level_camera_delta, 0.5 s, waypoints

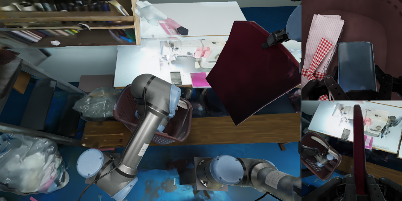R 423 402 452, -18 92 34, 94 6 33, 16. L 6 1240 472, -40 91 9, 8 -6 99, 76. Camera 978, 0 87 49, 100 0 0

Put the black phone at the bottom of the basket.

R500500500500500500484 L500505500500500500460
